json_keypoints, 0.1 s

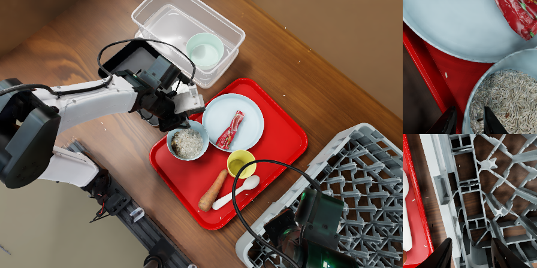R 238 -171 151, 16 -3 -99, -23 -97 0, 33. L 289 198 47, 29 -43 -86, -56 -80 22, 23. Camera 142 4 772, 20 18 -96, 70 -72 1
{"right": {"points": [218.1, -166.5, 269.4, 243.7, -144.8, 151.2, 231.6, -196.4, 151.0]}, "left": {"points": [254.1, 249.7, 150.0, 276.6, 180.7, 52.1, 300.6, 215.4, 42.7]}}

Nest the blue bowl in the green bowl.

{"right": {"points": [218.1, -166.4, 269.5, 243.7, -144.6, 151.3, 231.6, -196.4, 151.1]}, "left": {"points": [255.4, 250.2, 151.5, 278.2, 181.4, 53.3, 302.4, 216.9, 43.9]}}
